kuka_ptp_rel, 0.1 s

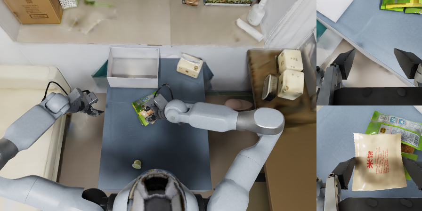R joints 31 55 -79 109 115 -38 30, 459 26 113, 27 36 -89, 74 -67 -4, 81. L joints -71 -25 127 -100 -73 21 30, 484 301 133, 29 -41 -86, -81 -59 1, 70. Camera 38 8 1307, 36 -2 -93, 1 -100 2

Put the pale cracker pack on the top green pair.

R: PTP_REL {A1 -0.01, A2 2.37, A3 0.01, A4 -2.50, A5 5.32, A6 2.41, A7 4.65}
R: GRIP(75.9)
L: GRIP(70.5)
